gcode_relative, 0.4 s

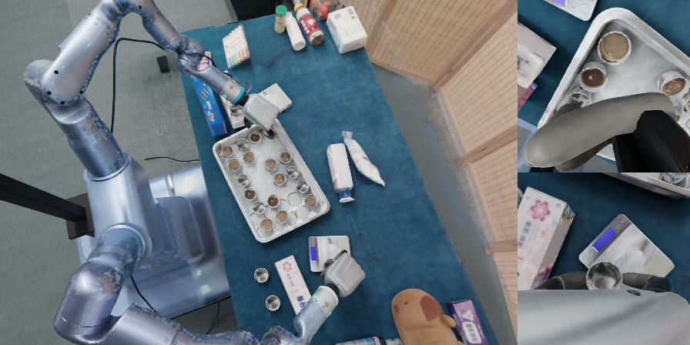R 495 -301 70, -16 29 -94, 88 48 0, 38, tips -11 98 114, -26 132 141, -31 77 83, -45 60 77, -63 68 61. L 423 167 92, -21 -19 -96, 68 -73 -1, 63, tips 15 85 129, 27 139 140, 32 74 89, 50 64 80, 65 80 68. Camera 286 -269 1062, 9 29 -95, 95 -30 0

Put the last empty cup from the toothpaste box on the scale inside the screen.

T1 G91 G1 X23.4 Y22.6 Z-12.9 A0.1 B0.0 C-0.8 S22.4
T2 G91 G1 X-19.4 Y43.5 Z5.2 A-1.1 B1.5 C-0.5 S70.2
